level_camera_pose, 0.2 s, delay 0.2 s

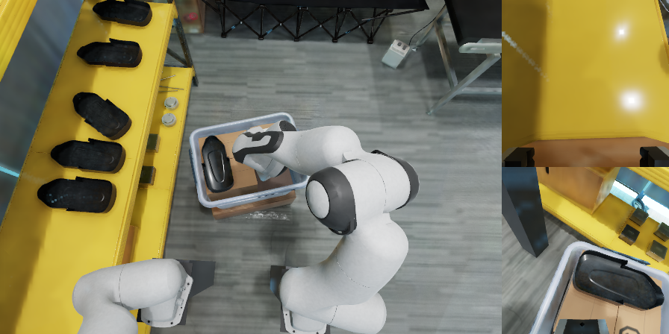R -9 1018 383, -45 89 -6, -48 -19 86, 0. L -753 932 -237, 3 96 28, 100 -1 -9, 70. Camera 1120, 0 94 33, 100 0 0
R498754346455589494452481586000 L312733191503596528600499491070

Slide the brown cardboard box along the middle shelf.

R501755348457590494453483587000 L310733188503596528600500491070
